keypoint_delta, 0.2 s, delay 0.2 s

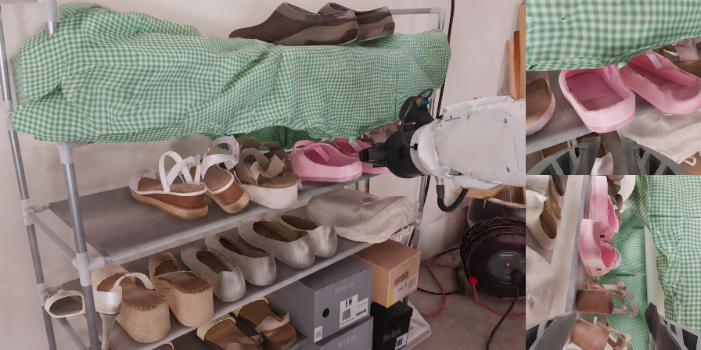R 484 194 891, -95 9 29, -9 -100 2, 50. L 205 196 739, -22 31 92, 97 0 23, 23. Camera 295, 0 29 96, 100 -1 0

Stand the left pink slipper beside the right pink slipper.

done
